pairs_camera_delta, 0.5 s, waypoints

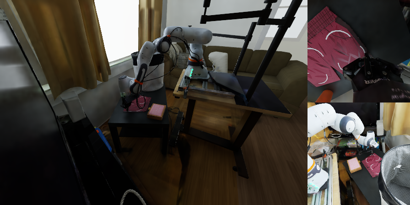R -265 73 1199, 0 83 55, -65 42 -63, 1. Camera 744, 0 -83 -55

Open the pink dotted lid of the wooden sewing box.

rotation rx=+0.1 ry=+0.1 rz=-0.2 grip=+40
